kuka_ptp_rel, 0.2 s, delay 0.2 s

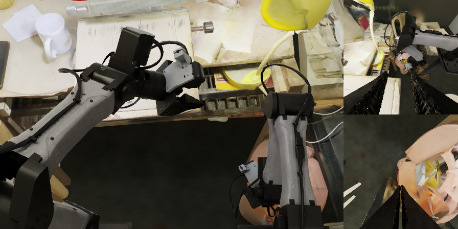R joints -2 176 36 67 0 -30, 203 -241 -300, 28 -3 -96, 46 -87 16, 5. L joints -24 82 59 -26 44 40, 281 -24 191, 14 -83 -54, -99 -15 -3, 49. Camera -114 7 854, 46 3 -89, 2 -100 -2

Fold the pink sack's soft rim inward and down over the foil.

R: PTP_REL {A1 -3.48, A2 -2.15, A3 3.55, A4 -4.13, A5 -4.90, A6 -5.44}
R: GRIP(4.9)
L: GRIP(50.0)
